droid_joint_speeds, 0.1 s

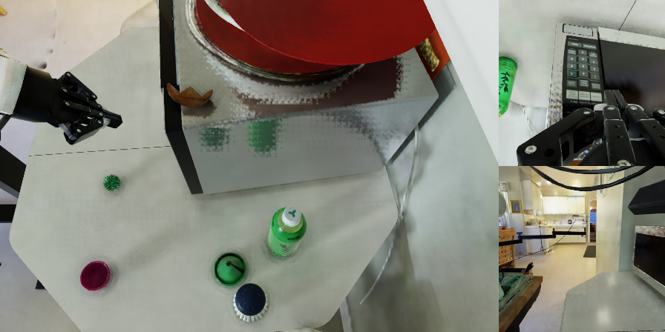R joints -23 8 4 -126 55 154 -83, 620 -172 269, 55 20 -81, -31 95 2, 0. Camera 846 -511 743, 1 45 -89, 100 -3 0

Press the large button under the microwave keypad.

[-0.07, 0.17, 0.06, 0.04, 0.29, 0.04, -0.37, 1.00]
